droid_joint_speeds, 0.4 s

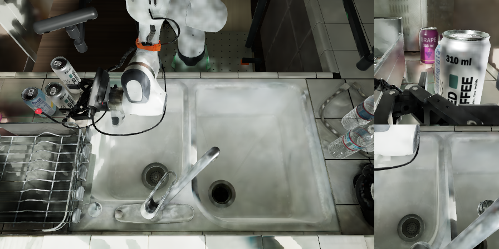R joints -20 1 -6 -152 -110 104 -25, 332 -413 104, -2 -100 -7, -100 2 -1, 88. Camera 736 23 839, -41 -2 -91, -5 100 0

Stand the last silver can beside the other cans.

[0.05, -0.13, 0.05, -0.10, 0.10, -0.05, -0.04, 0.00]
